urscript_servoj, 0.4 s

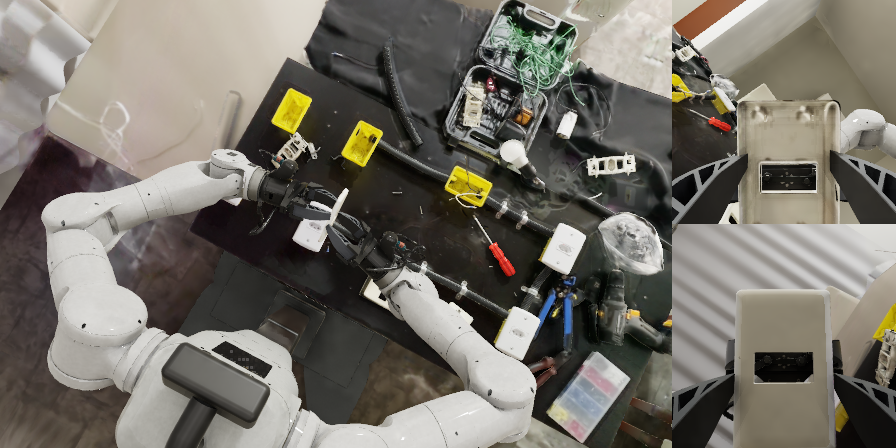R joints -22 -42 -42 -92 130 -26 62, 340 -9 193, 28 94 19, 57 0 -82, 72. L joints 63 -40 -29 -88 -92 16 -52, 366 6 211, 14 -99 10, -57 0 82, 73. Camera 246 -66 1150, 10 5 -99, 46 -89 0
servoj([-0.3799, -0.7360, -0.7250, -1.6078, 2.2680, -0.4490, 1.0769]) # right
rq_move(50) # right
servoj([1.1030, -0.7061, -0.5075, -1.5399, -1.5989, 0.2824, -0.9044]) # left
rq_move(49) # left

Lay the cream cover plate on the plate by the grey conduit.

servoj([-0.3794, -0.7362, -0.7254, -1.6084, 2.2692, -0.4498, 1.0760]) # right
rq_move(165) # right
rq_move(0) # left
